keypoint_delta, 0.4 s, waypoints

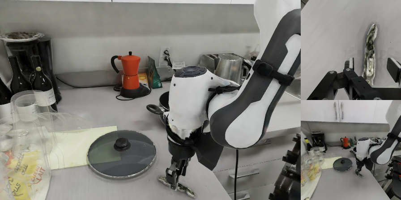R 95 482 415, 2 100 0, -53 1 -85, 57. Camera 515, 1 46 89, 100 -2 0

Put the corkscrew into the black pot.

R499523500492501498499500504
